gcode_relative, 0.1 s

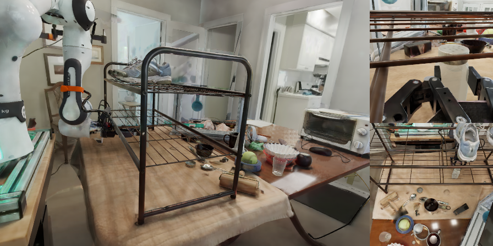R 440 267 78, 97 -24 -7, -24 -97 1, 41. Camera 201 -661 358, 45 86 -23, 89 -45 7

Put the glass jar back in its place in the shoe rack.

G91 G1 X1.8 Y-0.4 Z-0.2 A0.0 B0.0 C1.4 S0.9
